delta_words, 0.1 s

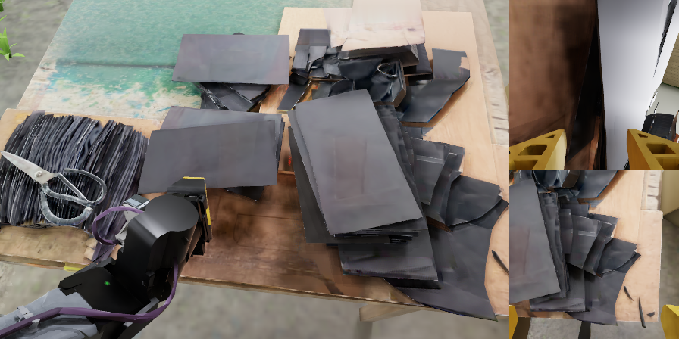R 285 251 181, 3 88 47, 100 2 -9, 93. L -113 501 219, 15 54 83, -2 -83 55, 37. Camera 568, -4 88 47, 100 5 0

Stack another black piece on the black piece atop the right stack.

R right 0 open 1 L right 0 open 1
